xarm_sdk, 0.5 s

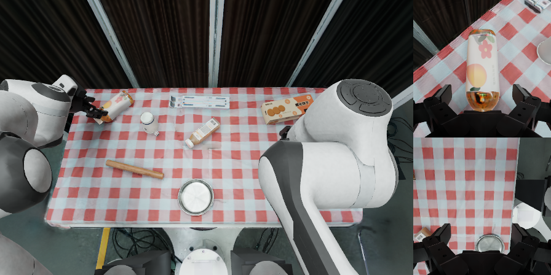R 332 -252 315, 1 1 -100, -100 1 -1, 85. L 654 386 93, 37 -37 -85, -71 -70 0, 85. Camera 167 -45 893, 39 -1 -92, -2 -100 0
right.set_servo_cartesian([331.7, -251.9, 315.0, -179.5, 0.7, -90.4])
right.set_gripper_position(849)
left.set_servo_cartesian([653.8, 385.7, 93.3, 180.0, -31.3, -45.2])
left.set_gripper_position(849)

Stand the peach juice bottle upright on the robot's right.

left.set_servo_cartesian([659.2, 381.9, 77.8, 179.6, -31.6, -44.5])
